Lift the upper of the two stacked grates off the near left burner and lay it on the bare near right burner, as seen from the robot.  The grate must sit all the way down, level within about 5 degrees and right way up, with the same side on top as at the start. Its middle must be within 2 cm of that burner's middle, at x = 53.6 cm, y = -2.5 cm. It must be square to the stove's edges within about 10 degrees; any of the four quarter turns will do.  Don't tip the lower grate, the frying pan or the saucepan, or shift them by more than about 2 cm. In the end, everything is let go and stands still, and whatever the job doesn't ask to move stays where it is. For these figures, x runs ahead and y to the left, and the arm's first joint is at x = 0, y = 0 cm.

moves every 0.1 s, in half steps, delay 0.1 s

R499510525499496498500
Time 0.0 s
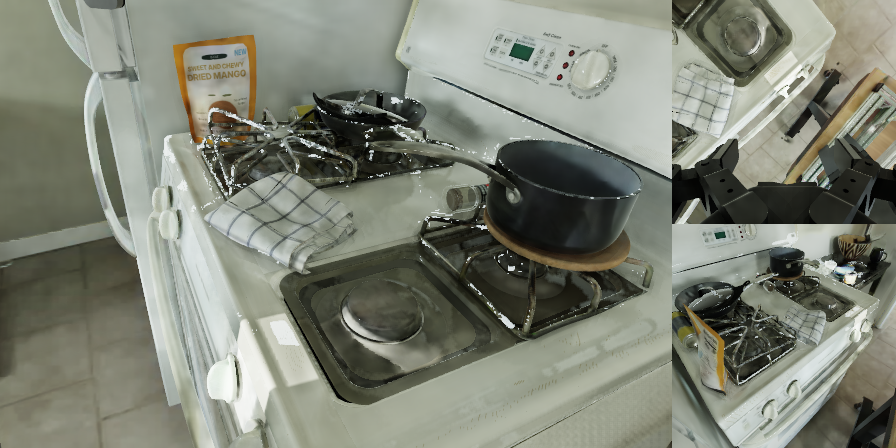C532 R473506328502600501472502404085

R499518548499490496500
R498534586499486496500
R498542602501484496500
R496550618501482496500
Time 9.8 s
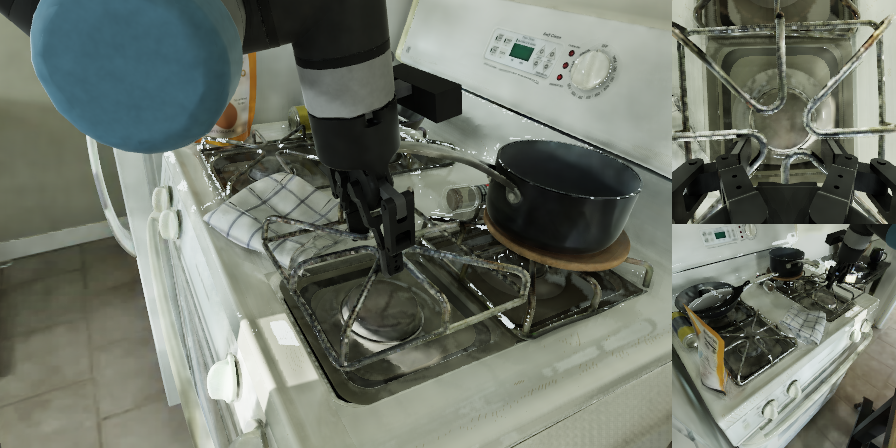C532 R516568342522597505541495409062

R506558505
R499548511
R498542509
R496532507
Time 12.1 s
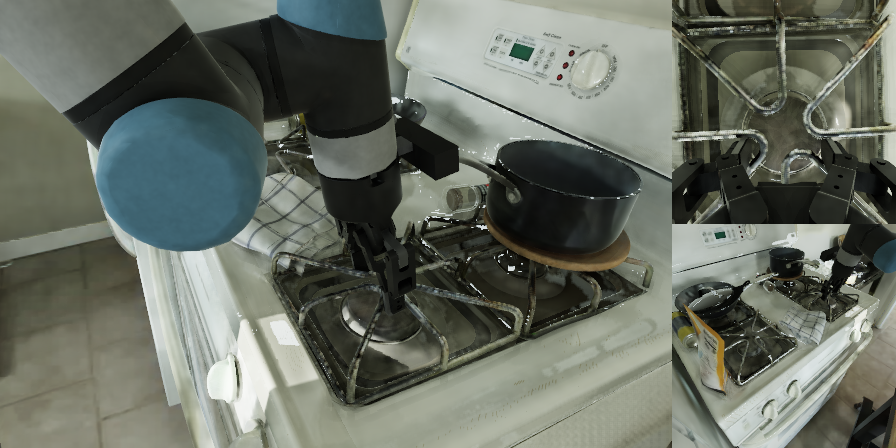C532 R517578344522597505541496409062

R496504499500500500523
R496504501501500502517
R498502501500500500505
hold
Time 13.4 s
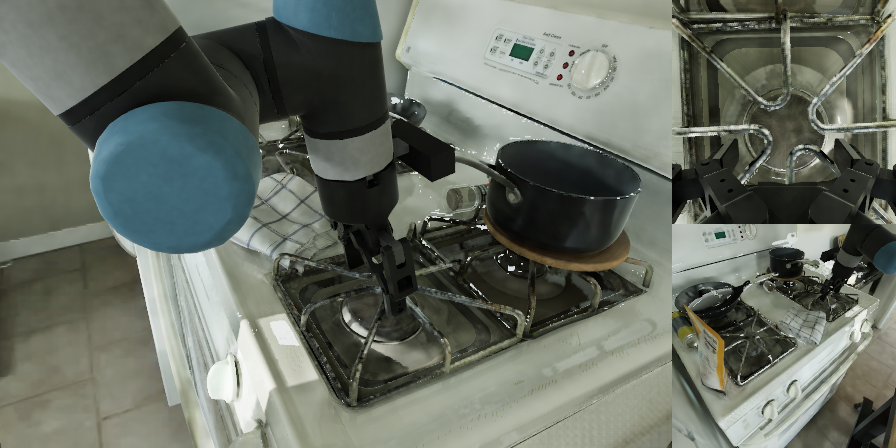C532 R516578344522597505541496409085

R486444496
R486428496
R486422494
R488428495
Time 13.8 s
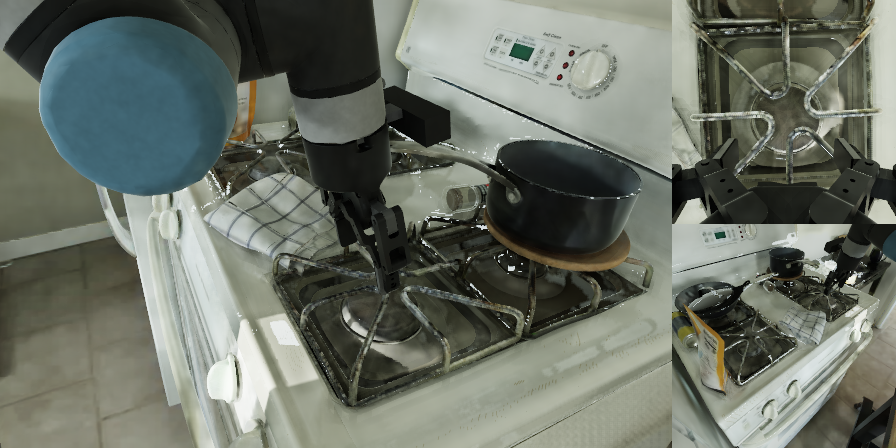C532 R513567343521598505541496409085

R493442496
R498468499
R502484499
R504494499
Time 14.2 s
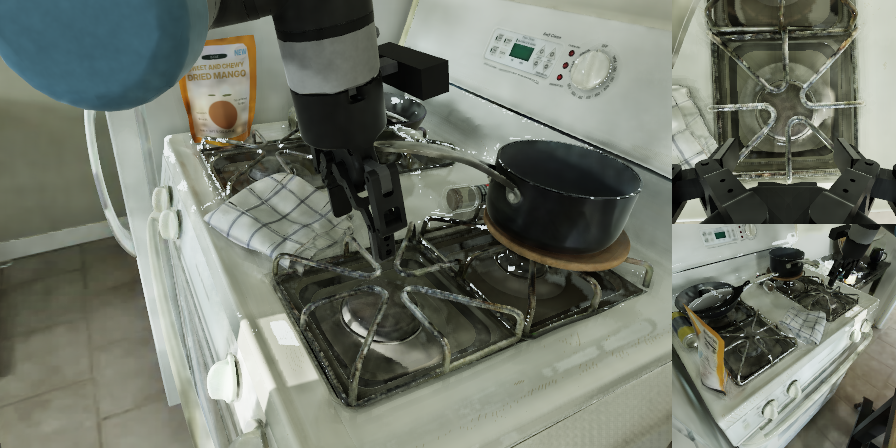C532 R511560343521598505541496409085

R502494499
R502494499
R502496499
hold
hold
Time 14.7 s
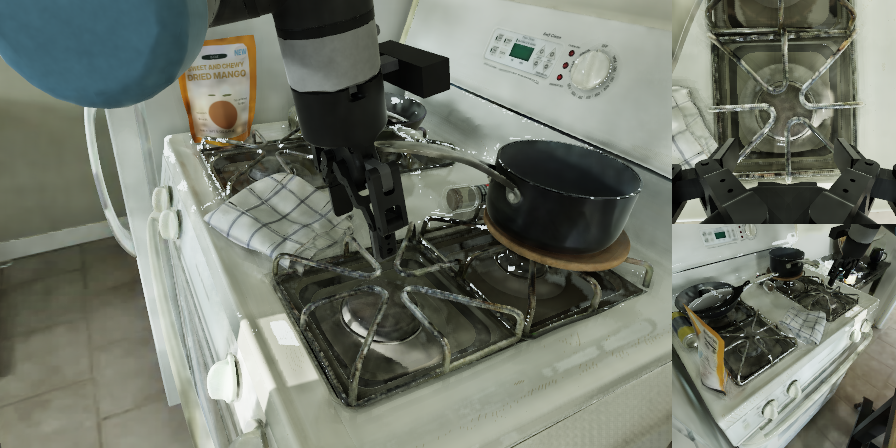C532 R512560343522597505541496409085

hold
hold
hold
hold
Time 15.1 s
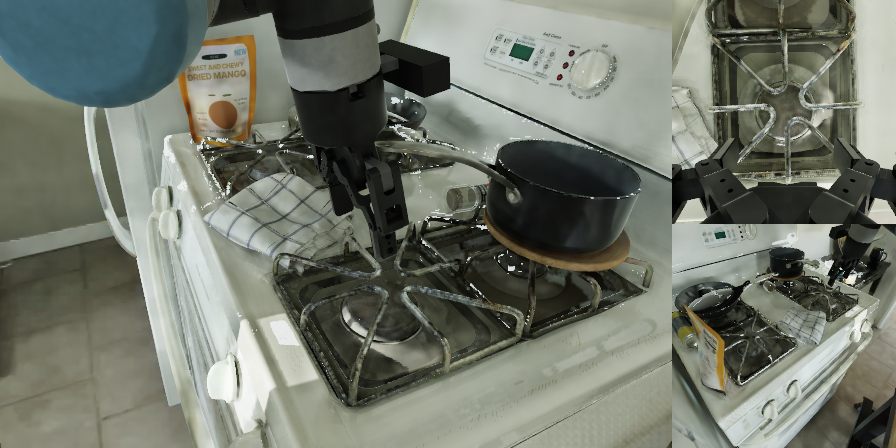C532 R512560343522597505541496409085

hold
hold
hold
hold
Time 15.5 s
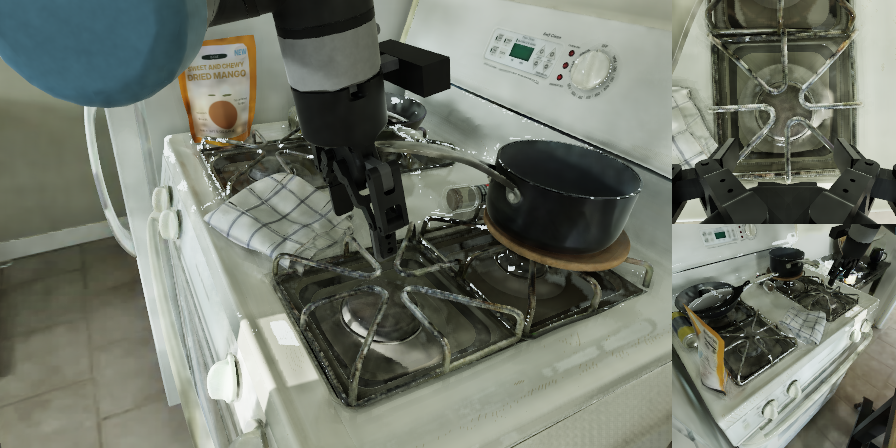C532 R512560343522597505541496409085

hold
hold
hold
hold
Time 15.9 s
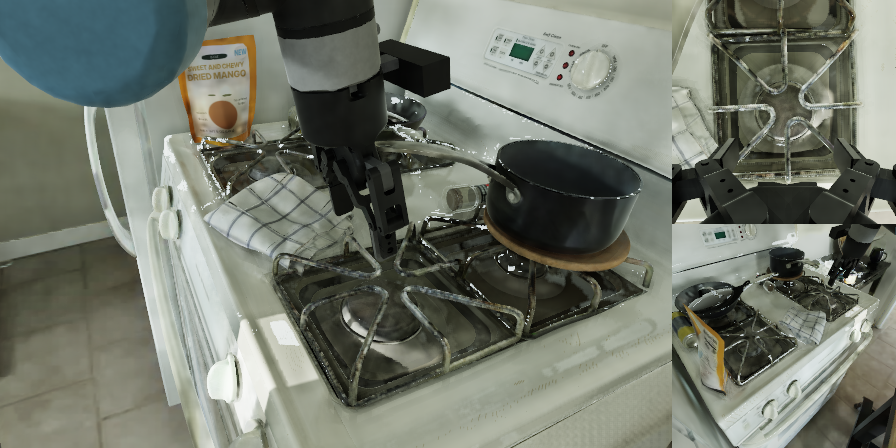C532 R512560343522597505541496409085

done
